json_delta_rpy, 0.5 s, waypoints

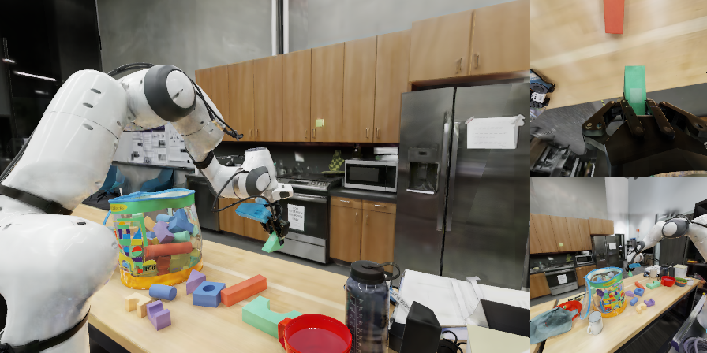R 718 -4 120, 27 -6 -96, 30 95 3, 31. Camera -173 -478 490, 86 50 -14, 50 -87 -3

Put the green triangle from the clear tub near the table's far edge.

{"arm": {"position": {"x": 11.4, "y": -7.7, "z": -54.7}, "rotation": {"roll": -1.8, "pitch": -0.6, "yaw": -1.2}, "grip": 0.00}}
